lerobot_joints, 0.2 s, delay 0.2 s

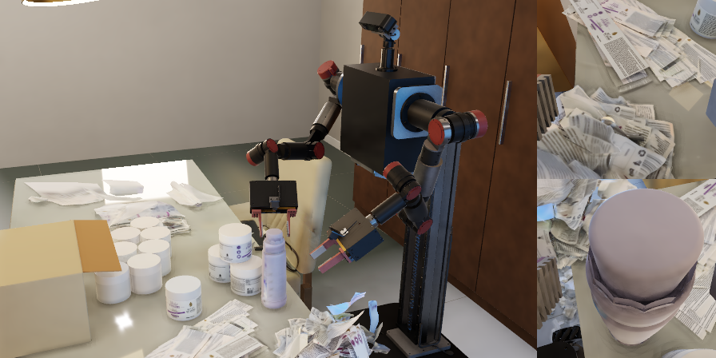R joints 142 -121 -96 -45 24 67 -52, 449 188 223, 22 74 -64, 96 -28 2, 70. L joints -85 -112 78 -149 -5 90 30, 410 412 235, 81 -10 -58, -13 -99 -1, 69. Camera 985 1617 941, -32 -88 -34, -94 34 0
{"right_j1.pos": 141.5, "right_j2.pos": -121.1, "right_j3.pos": -96.5, "right_j4.pos": -45.3, "right_j5.pos": 24.0, "right_j6.pos": 67.4, "right_j7.pos": -51.8, "right_grip.pos": 100, "left_j1.pos": -85.3, "left_j2.pos": -111.9, "left_j3.pos": 77.7, "left_j4.pos": -148.7, "left_j5.pos": -5.4, "left_j6.pos": 89.8, "left_j7.pos": 30.0, "left_grip.pos": 99}

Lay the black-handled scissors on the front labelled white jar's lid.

{"right_j1.pos": 134.9, "right_j2.pos": -111.0, "right_j3.pos": -98.1, "right_j4.pos": -64.6, "right_j5.pos": 31.5, "right_j6.pos": 86.2, "right_j7.pos": -56.0, "right_grip.pos": 100, "left_j1.pos": -85.3, "left_j2.pos": -111.9, "left_j3.pos": 77.7, "left_j4.pos": -148.7, "left_j5.pos": -5.4, "left_j6.pos": 89.8, "left_j7.pos": 30.0, "left_grip.pos": 99}
